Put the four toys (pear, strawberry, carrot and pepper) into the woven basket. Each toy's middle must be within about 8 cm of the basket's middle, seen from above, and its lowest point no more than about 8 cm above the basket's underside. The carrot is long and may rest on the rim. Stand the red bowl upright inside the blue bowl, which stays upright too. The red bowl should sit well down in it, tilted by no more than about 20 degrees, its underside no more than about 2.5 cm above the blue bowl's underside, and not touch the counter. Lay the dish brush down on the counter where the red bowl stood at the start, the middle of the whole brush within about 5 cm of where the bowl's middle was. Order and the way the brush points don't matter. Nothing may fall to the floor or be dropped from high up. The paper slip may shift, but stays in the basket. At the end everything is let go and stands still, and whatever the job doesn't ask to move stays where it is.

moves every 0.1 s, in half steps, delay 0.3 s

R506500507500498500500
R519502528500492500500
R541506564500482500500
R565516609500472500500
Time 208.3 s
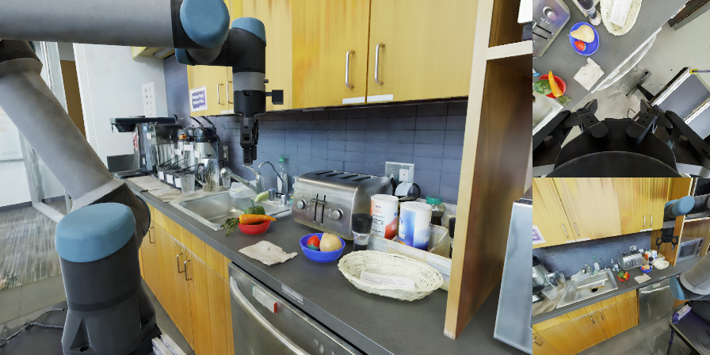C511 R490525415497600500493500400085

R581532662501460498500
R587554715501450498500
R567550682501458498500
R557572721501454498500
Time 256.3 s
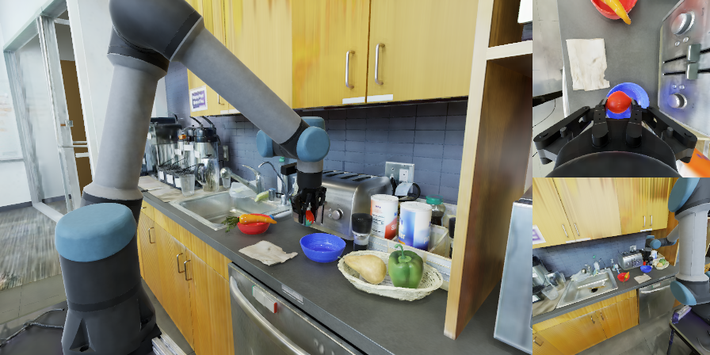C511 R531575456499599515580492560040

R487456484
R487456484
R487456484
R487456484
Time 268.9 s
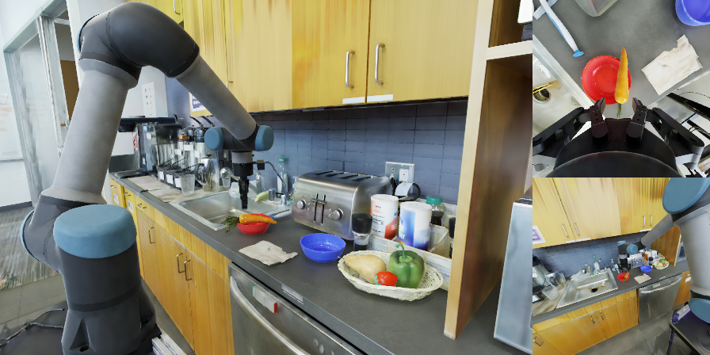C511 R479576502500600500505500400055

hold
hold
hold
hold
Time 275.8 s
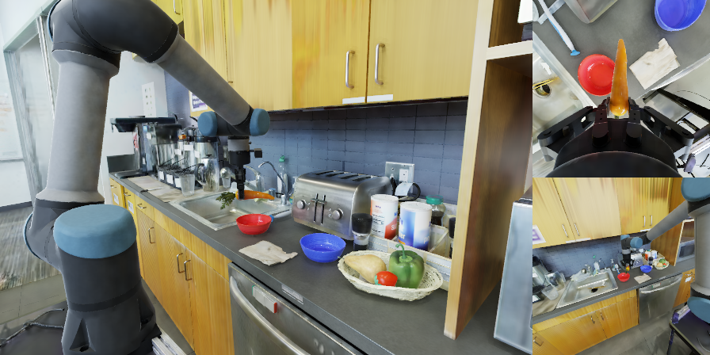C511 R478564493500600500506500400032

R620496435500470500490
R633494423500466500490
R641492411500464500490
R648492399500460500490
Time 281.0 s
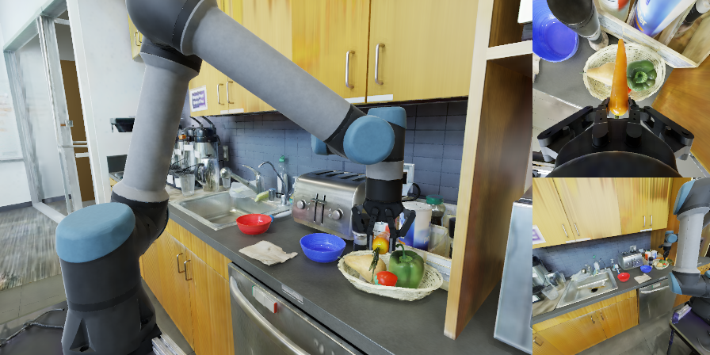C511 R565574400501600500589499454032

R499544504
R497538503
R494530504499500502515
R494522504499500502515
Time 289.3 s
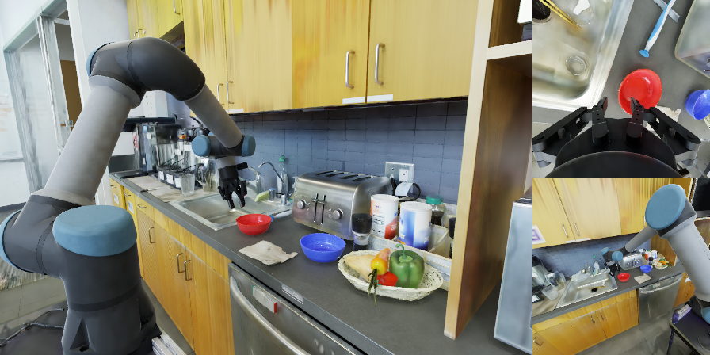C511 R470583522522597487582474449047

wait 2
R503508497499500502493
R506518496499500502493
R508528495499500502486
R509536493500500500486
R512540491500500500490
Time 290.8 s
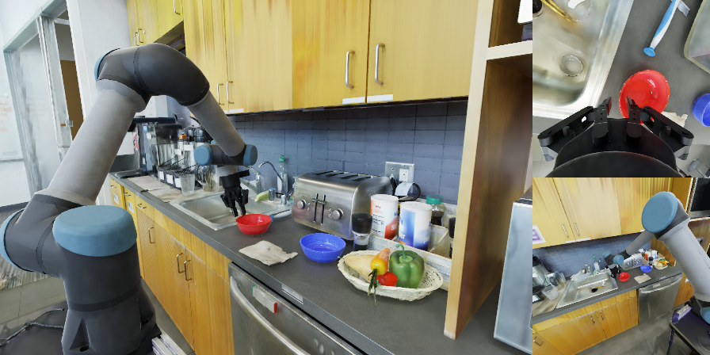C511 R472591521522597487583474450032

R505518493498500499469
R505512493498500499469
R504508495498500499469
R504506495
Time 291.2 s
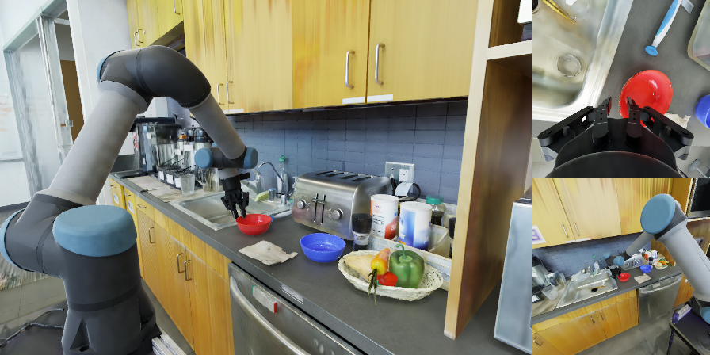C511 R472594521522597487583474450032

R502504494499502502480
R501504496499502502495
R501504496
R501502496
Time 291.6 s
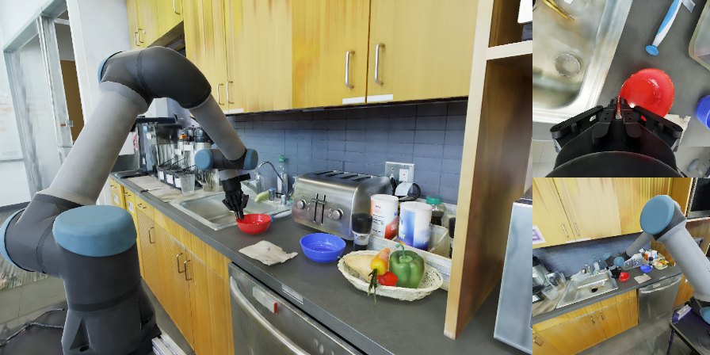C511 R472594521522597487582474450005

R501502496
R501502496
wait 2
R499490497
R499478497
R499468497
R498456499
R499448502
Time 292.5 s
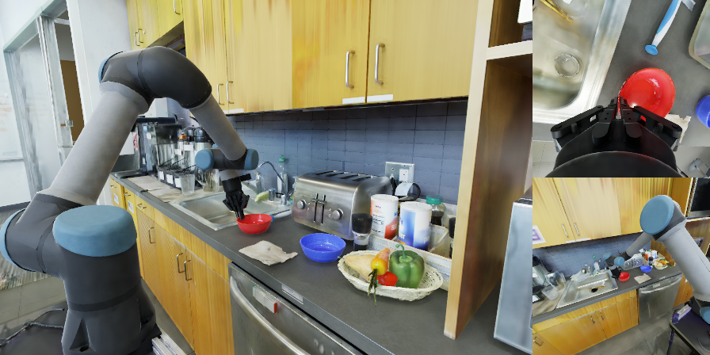C511 R473595521522597487582474449005

R501442503
R501452503
R501462503
R501472504
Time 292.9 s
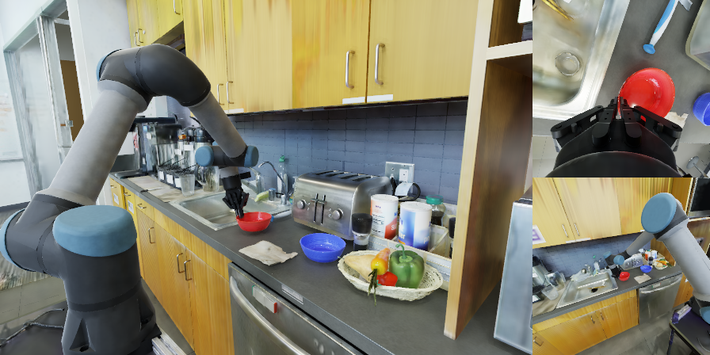C511 R473591520521597486582474450005

R501480504
R501484504
R501486504
R501490503
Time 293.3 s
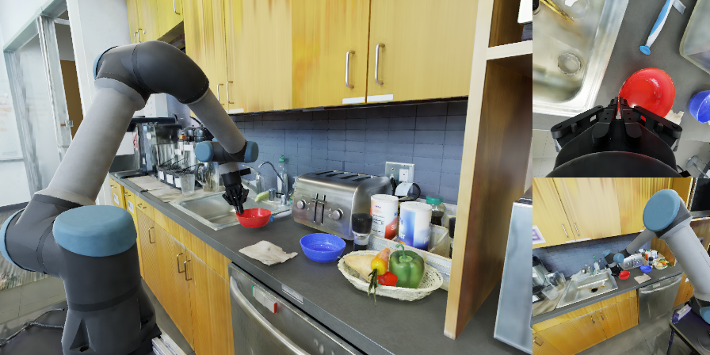C511 R473588520521597485582474449005

R499494502
hold
hold
hold
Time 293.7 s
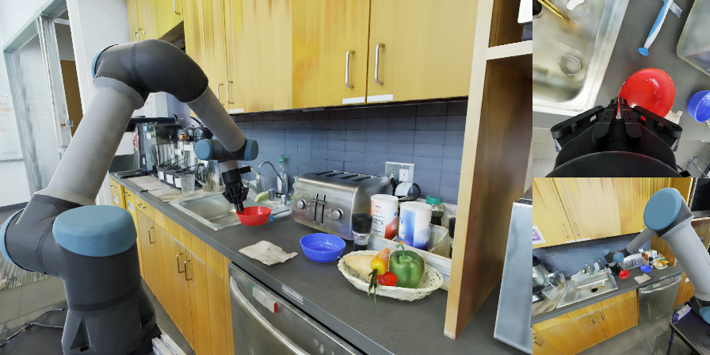C511 R473586520521597486582474449005

R500504500
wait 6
R520498486
R572486450
R640470391
R704452321
R678454339
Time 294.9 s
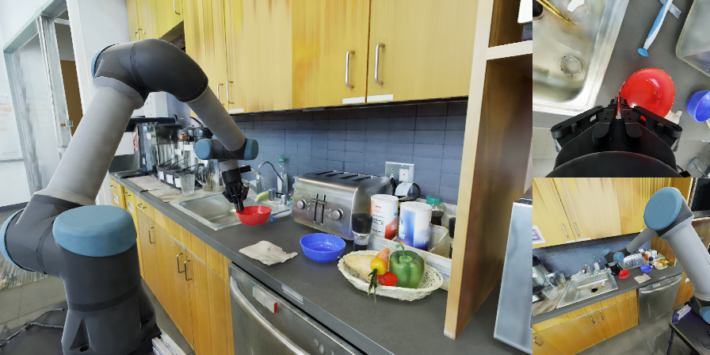C511 R473586520521597486582475449005

R699448289
R643460337
R654456294
R648456269
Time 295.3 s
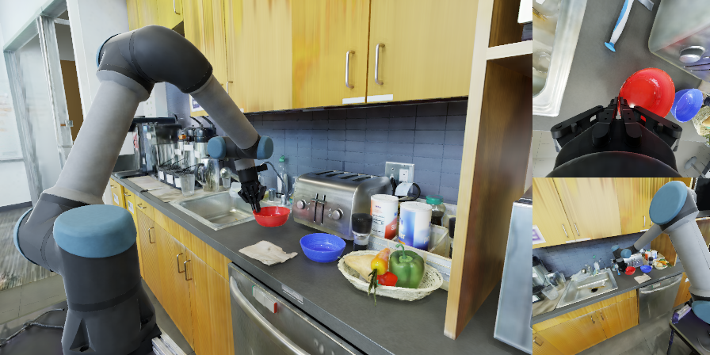C511 R493582505521597486582475449005

R614464310
R600468309
R571474347
R547482389
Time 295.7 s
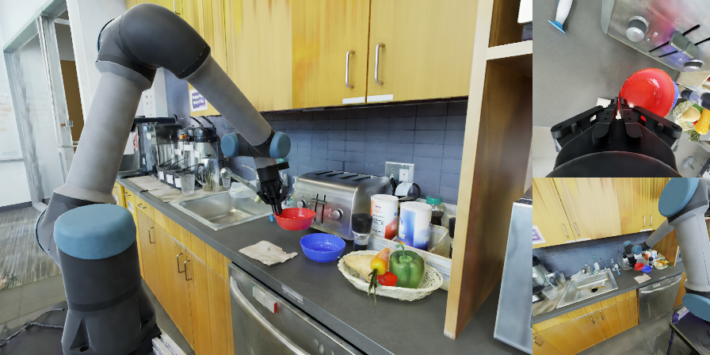C511 R512577481521597486582475449005

R528486429
R513492460
R506494479
R502496490
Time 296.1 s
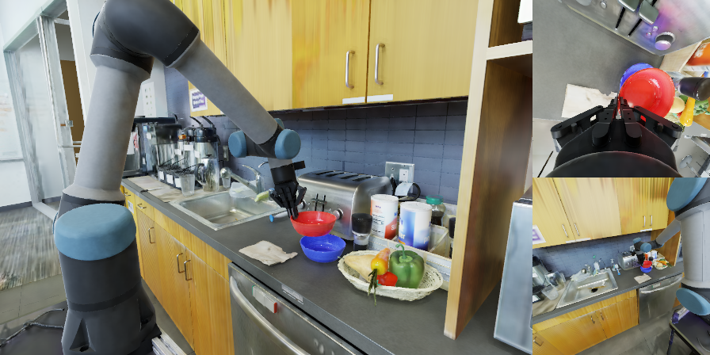C511 R521575462521597486582475449005

R500496494
R499496496
hold
hold
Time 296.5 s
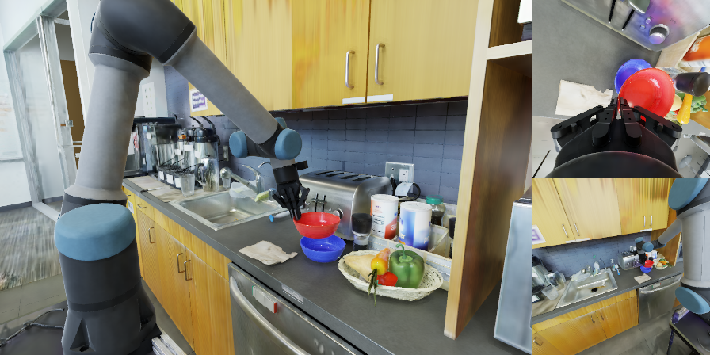C511 R523574459521597486582475449005

hold
hold
hold
hold
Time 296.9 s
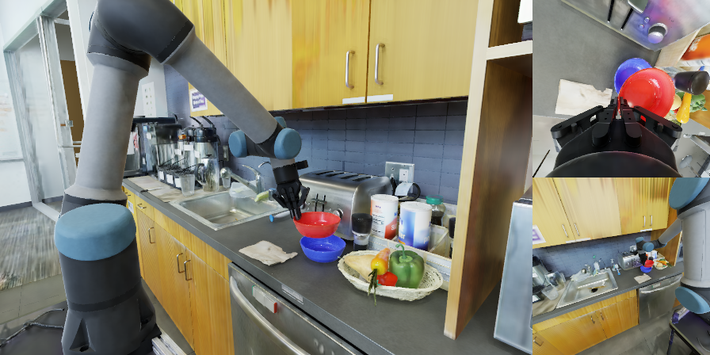C511 R523574458521597486582475449005

R505506508
R512514513
R518520520
R523524523
R523528523
R523530523
R521534523
R520538522
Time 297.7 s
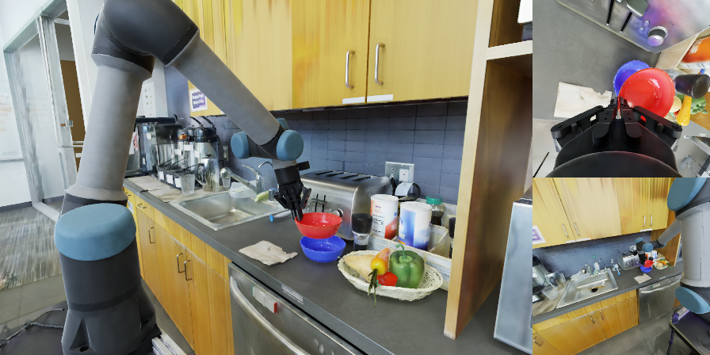C511 R524575460522597487582475449005

R515542518
R512544515
R507546509
R504548506
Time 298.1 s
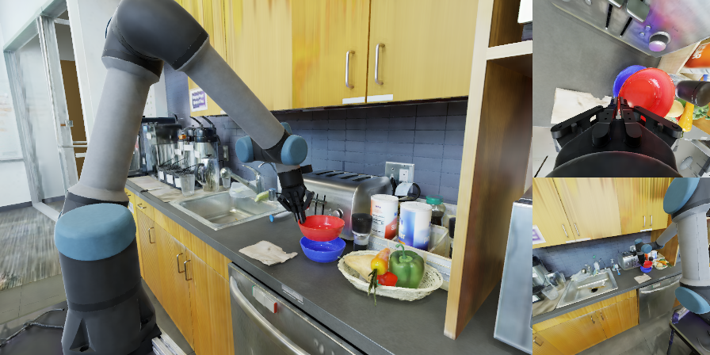C511 R527578462522597487582475449005

R502546505
R501544503
R499540502
R497534501
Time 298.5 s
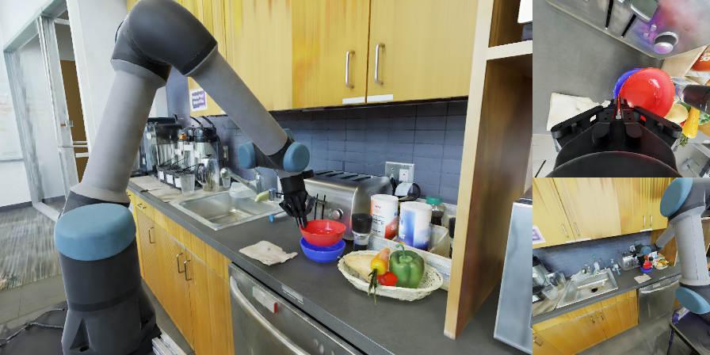C511 R528583464522597487582475449005

R497532501
R496528501
R496524501498498499518
R496518501498498499518
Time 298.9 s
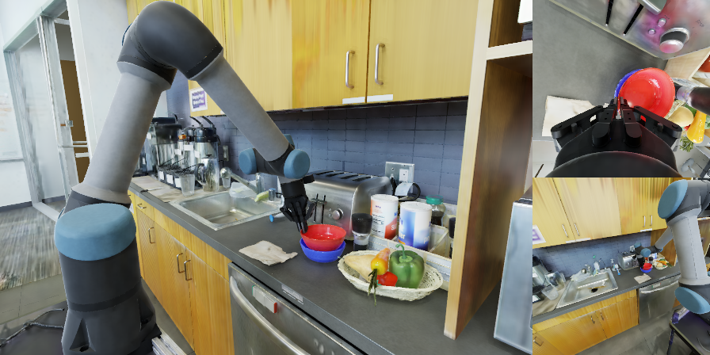C511 R529587464522597487582474449005

R496514501498498499518
R496510499499500502518
R498508499499500502510
R498508499
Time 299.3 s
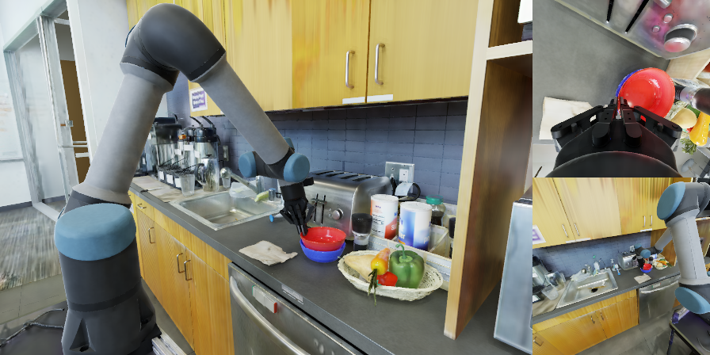C511 R529589464522597487582474449008

R498506499
R498504499
hold
hold
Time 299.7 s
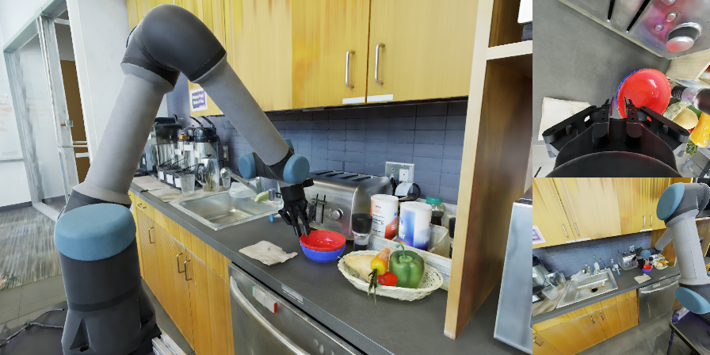C511 R528590464522597487582474449022

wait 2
R499486502
R497474503
R493464506
R493454508
R493448508
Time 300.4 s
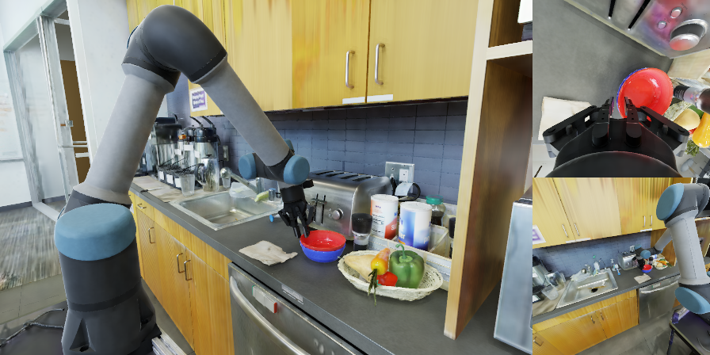C511 R528591464521597486582475449022

R493446508
R495444509501500498512
R497442508501500498512
R498454506501500498512
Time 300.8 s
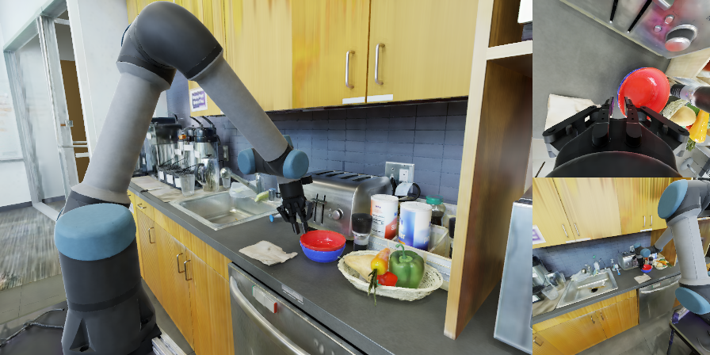C511 R527587464521597486583475449022

R501464504501500498512
R501476503
R503482503
R503486503
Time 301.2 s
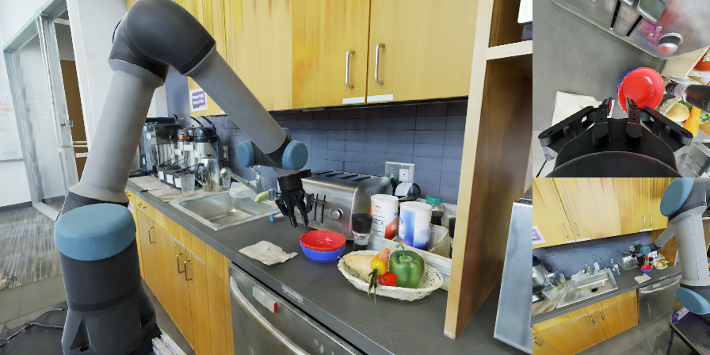C511 R526582465521597486583475449032

R503488503
R503490503
R501494503
hold
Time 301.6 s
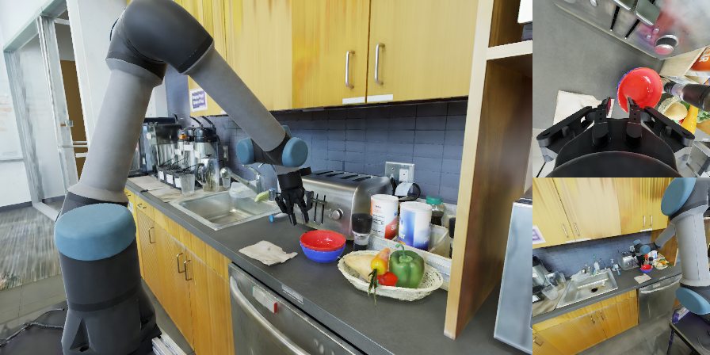C511 R526580465521597486582475449034

hold
hold
hold
hold
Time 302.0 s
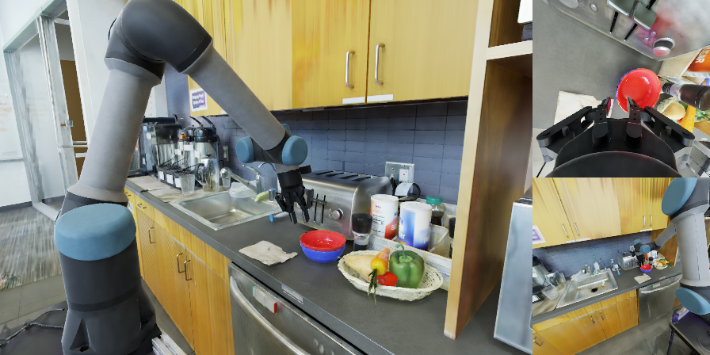C511 R526579465521597486582474449034

R501504509503500497500
R498510533507504492500
R495518573514510484500
R487530617524516475500
R474538659536524466500
R456544695548528462500
R435548719559532462500
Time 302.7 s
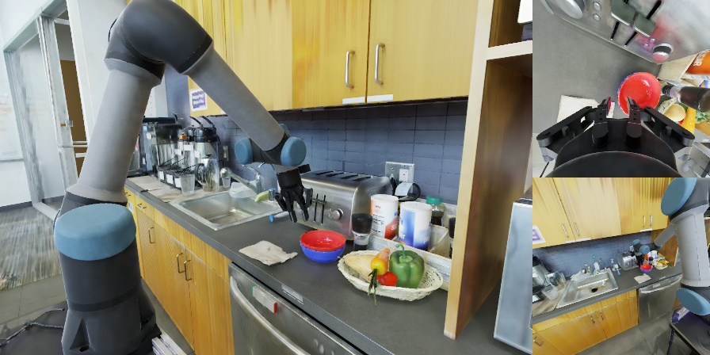C511 R526579469525596489581473447034

R412548730568532465500
R392546727573532469500
R377542708575528476500
R374538682570524483500
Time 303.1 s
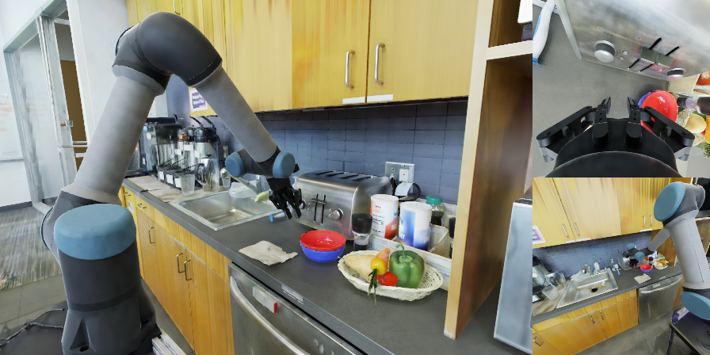C511 R522583491539592502570472434034

R382532647562520489500
R406526606547514494500
R435520568531510496500
R461516537517506500500
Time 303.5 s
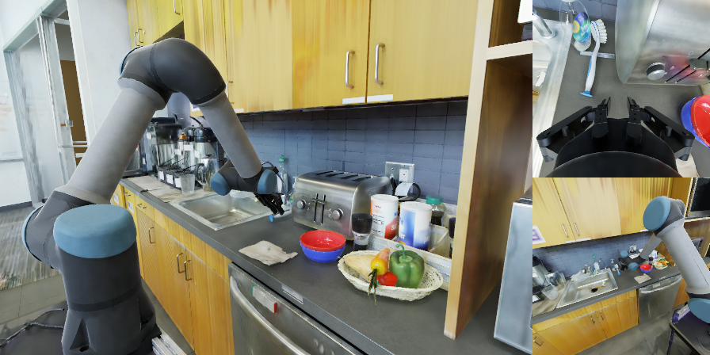C511 R509587516551583524558487420034

R479512518508502501500
R491510507
R495510502
R497510501
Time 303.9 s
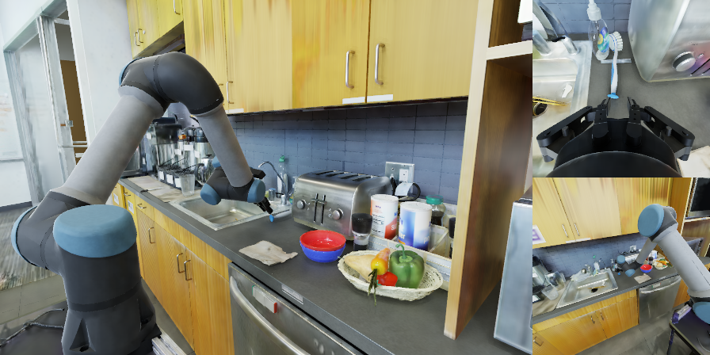C511 R500589526554577534554499416034

R498510499
R500508500
R500504500
hold
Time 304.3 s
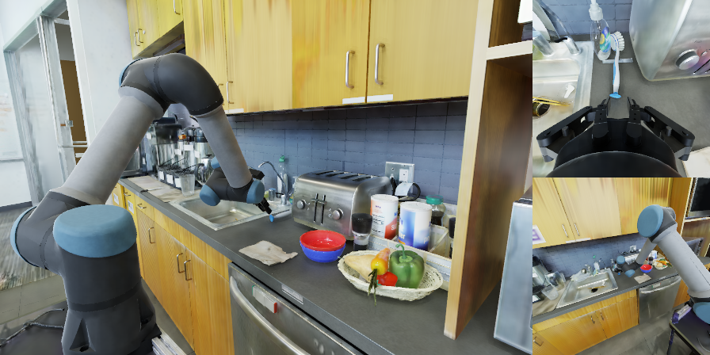C511 R499589527554577535554500416034

hold
hold
hold
R513500511
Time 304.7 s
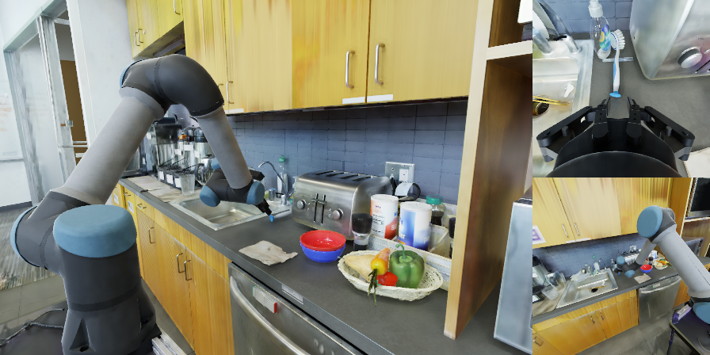C511 R499590527554577535554500416034

R547500541
R589500577
R628500604
R644500612
R631500597
R595500567
R560502539
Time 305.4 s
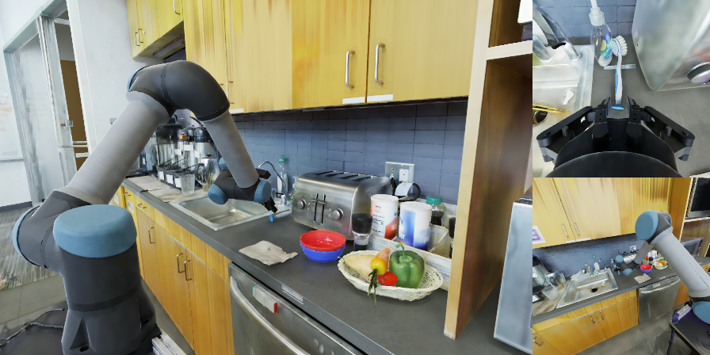C511 R508590535554577535554500416034

R533502521
R518502509
R509502503
R506502500
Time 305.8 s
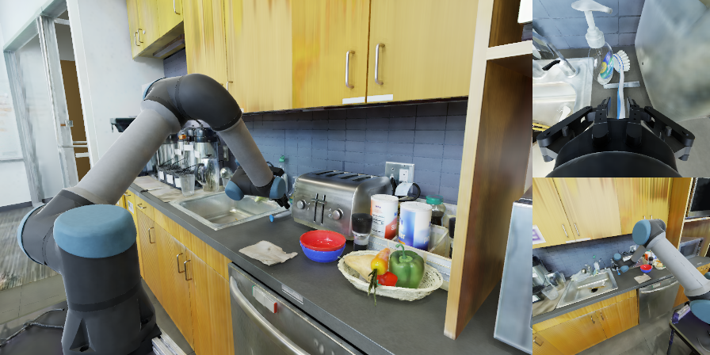C511 R520590545554577535554500416034

R503502499
hold
hold
hold
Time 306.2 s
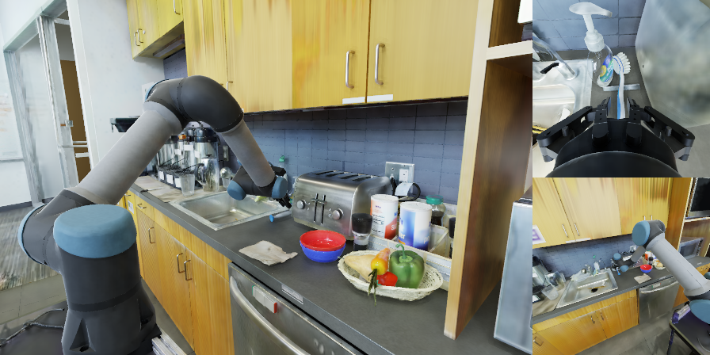C511 R522590546554577535554500416034

hold
R506510502
R512518507
R517526511
R522530515
R526534516
R527534519
R524530515
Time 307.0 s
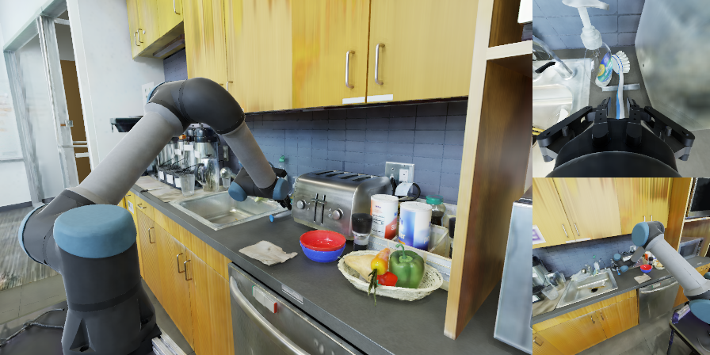C511 R523592546554577534554500416034

R520524514
R517520513
R513516511
R510510508501500498466
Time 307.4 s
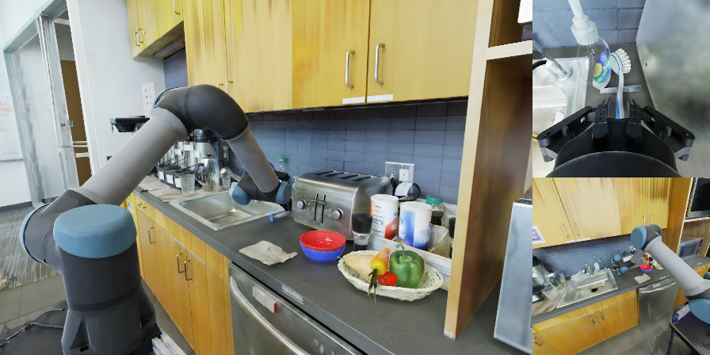C511 R526596548554577534554500416034

R506506507501500498466
R505502504501500498466
R503500503
R503498503500500500478
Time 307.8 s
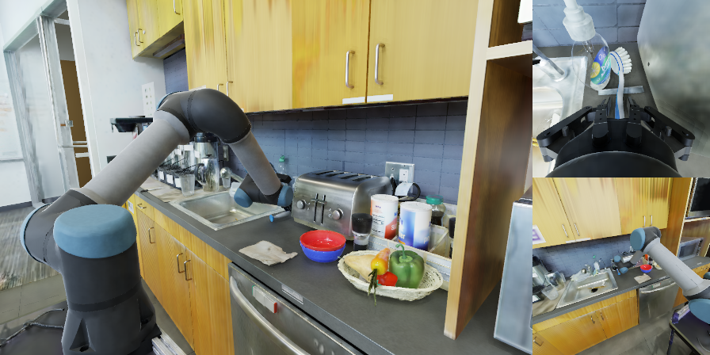C511 R527599549554577534554500416034

R501498503500500500485
R502498501500500500485
R500498500500500500485
hold
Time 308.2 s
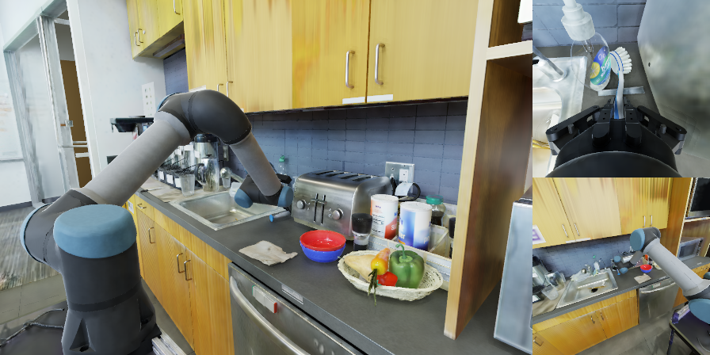C511 R528599549554577534554500416015

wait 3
R492492497500506500490
R487482495500512500490
R480474491500516500490
R476464491502518501490
R473460488502514501490
R471458487503510499490
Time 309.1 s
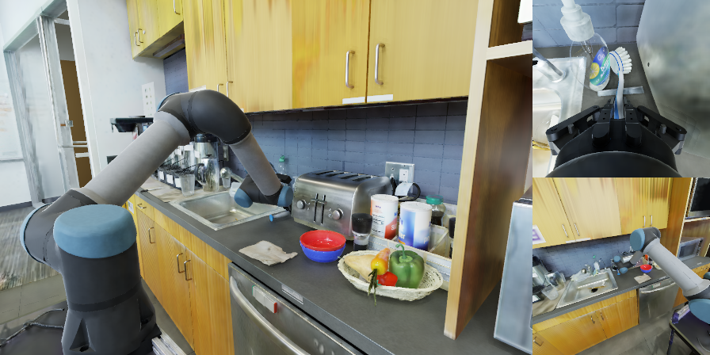C511 R528599549555577533552499415015

R469458485
R470458483
R468458482
R468458482
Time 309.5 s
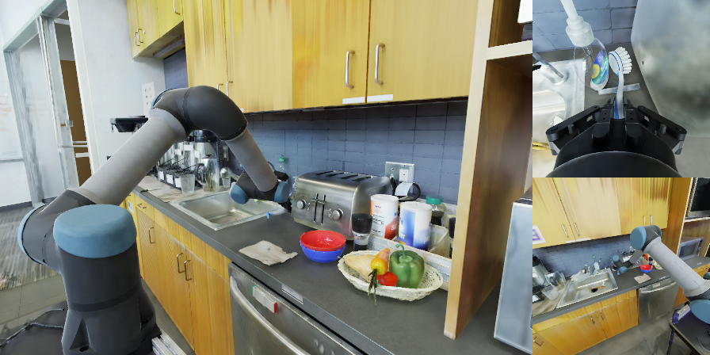C511 R525595547556577530547500412015

R468456482
R468456482
R468456482
R471458481
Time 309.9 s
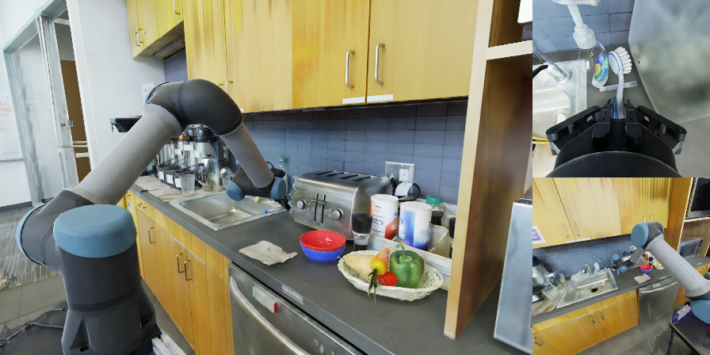C511 R522592545557577529546500411015

R471458481
R469458480
R469458480
R469458480
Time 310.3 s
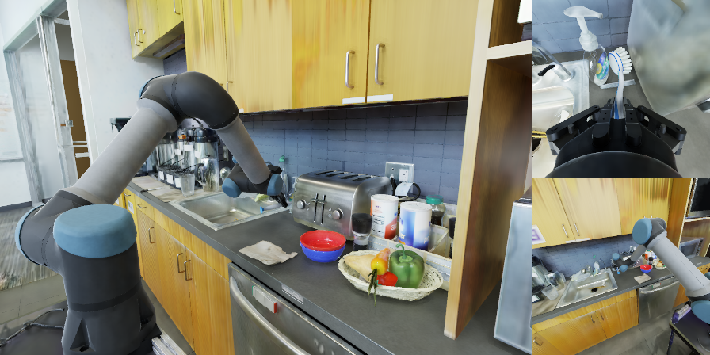C511 R518588542557577529546500411015

R475466487
R482474491
R487482495
R492486499
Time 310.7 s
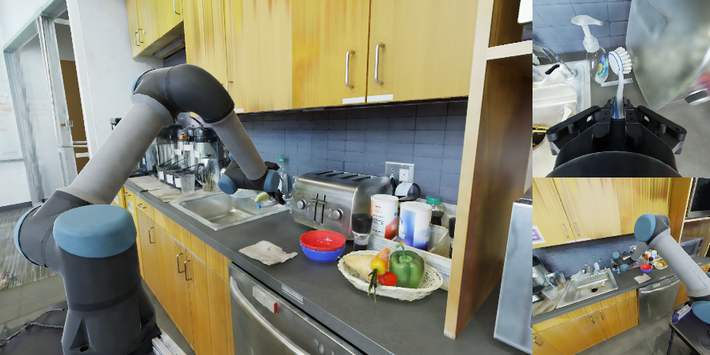C511 R515584540557577529546500411015

R494488500
R495490502
R497494501
hold
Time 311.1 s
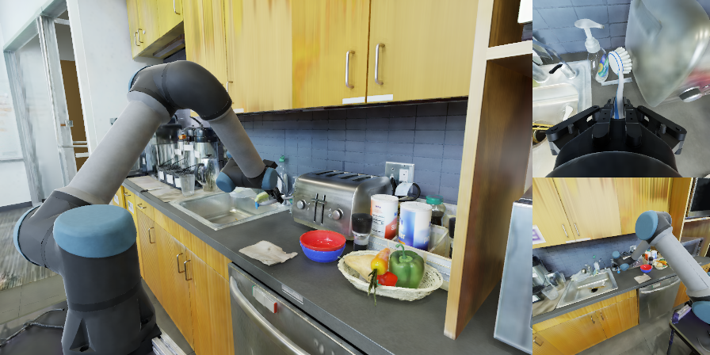C511 R514582539557577529546500411015

hold
hold
hold
R486510491
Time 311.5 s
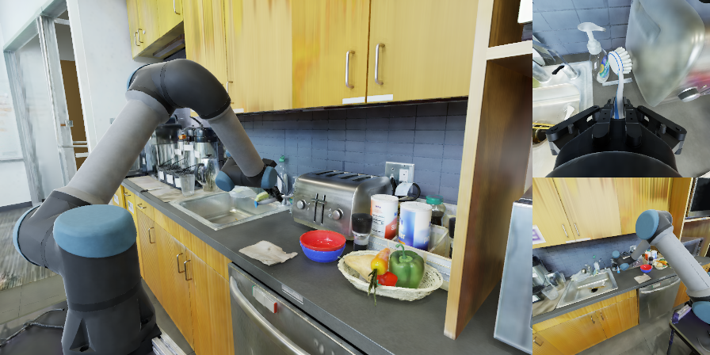C511 R513581539557576530546500411015

R452526463
R407548421
R362564377
R336570344
R333566333
R360550353
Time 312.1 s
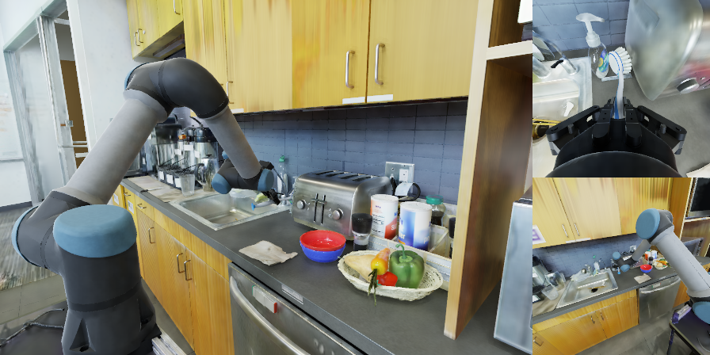C511 R508584535557577530546500411015

R402532394
R441516434
R470508466
R487502484
